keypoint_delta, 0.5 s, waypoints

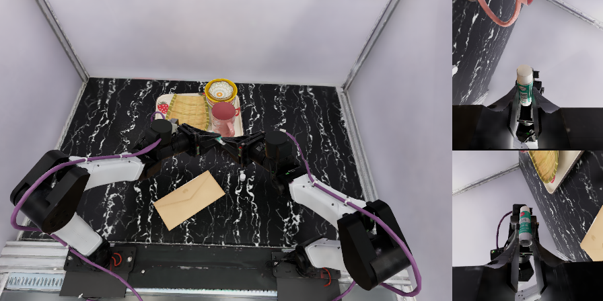R 19 686 445, -62 33 71, 5 92 -38, 18. L -17 697 467, 78 29 56, 2 -89 45, 18. Camera 870, 2 86 52, 100 -2 0

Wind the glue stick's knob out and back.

R500500499497471512501526490 L499499500501517490501484506
